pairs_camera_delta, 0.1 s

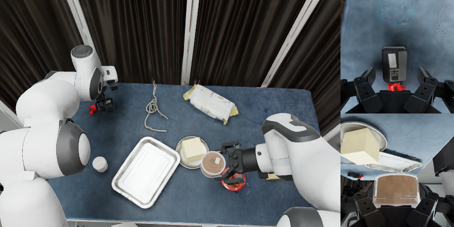R 152 178 994, -85 23 48, -2 89 -46, 75. L -285 -50 1227, 0 46 89, 29 85 -44, 73. Camera 1124, 0 -45 -89

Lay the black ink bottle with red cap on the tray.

R: grip=-40 | L: position x=-2 y=+8 z=+23 rotation rx=+0.5 ry=-0.1 rz=+0.1 grip=-3
